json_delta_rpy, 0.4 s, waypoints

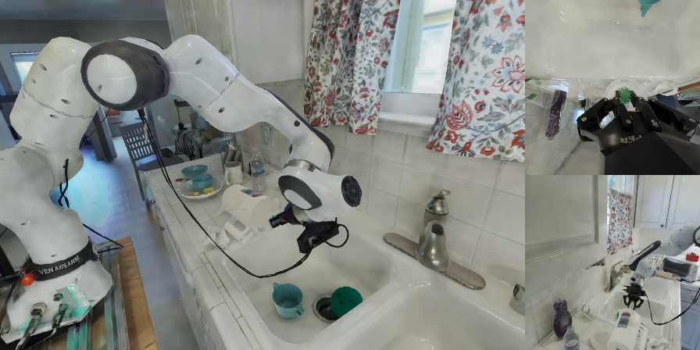R 553 -81 68, -6 80 -59, -100 -6 1, 29. Camera 171 -684 532, 46 80 -39, 85 -52 -8

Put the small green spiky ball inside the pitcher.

{"arm": {"position": {"x": -10.0, "y": -0.9, "z": -8.0}, "rotation": {"roll": 1.2, "pitch": -0.5, "yaw": 1.9}, "grip": 0.00}}
